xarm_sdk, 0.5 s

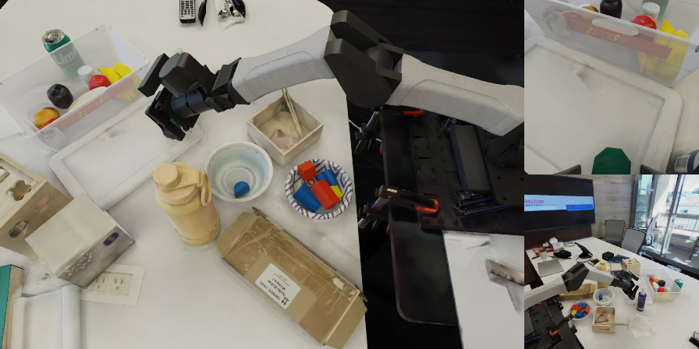R 665 -123 49, 75 -19 -63, -24 -97 0, 63. Camera 424 341 723, 3 -45 -89, -100 -7 0
arm.set_servo_cartesian([665.5, -122.7, 48.8, -179.7, -50.7, -14.4])
arm.set_gripper_position(719)

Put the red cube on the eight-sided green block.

arm.set_servo_cartesian([678.2, -124.4, 123.5, -178.8, -55.5, -15.5])
arm.set_gripper_position(723)
